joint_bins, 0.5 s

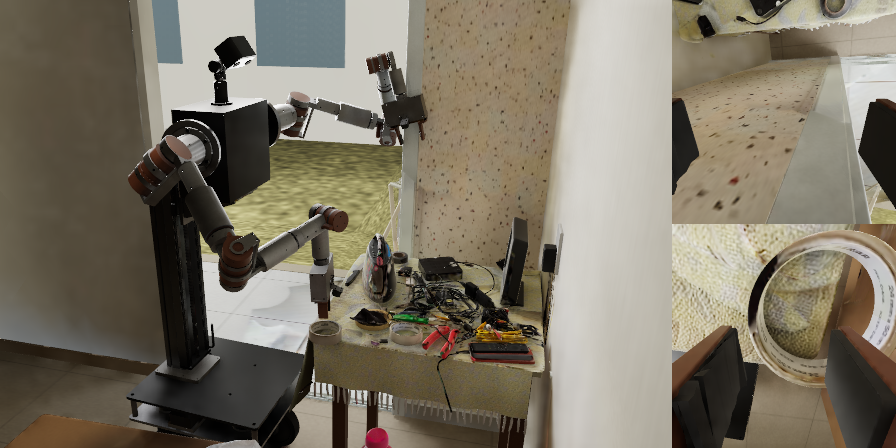R joints -45 55 41 -104 55 103 49, 398 -277 71, 4 2 -100, 21 -98 -1, 35. L joints -157 -53 123 -119 -71 130 20, 474 410 424, 29 -1 -96, -96 2 -29, 72. Camera 933 -1683 876, -32 88 -34, 94 34 0

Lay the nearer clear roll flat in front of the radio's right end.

138 107 122 132 152 126 159 125 128 128 128 128 128 128 128 255
